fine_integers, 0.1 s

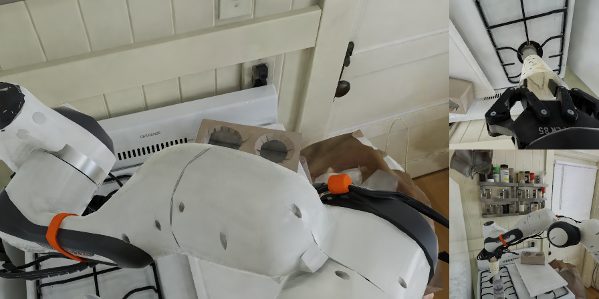R 766 207 169, 24 -13 -96, 52 85 1, 51. Camera 196 260 931, 50 -35 -79, -57 -82 0
76637,20728,16902,7788,27629,-944,5070

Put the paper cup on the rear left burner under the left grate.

76351,20661,16920,7775,27673,-963,5086
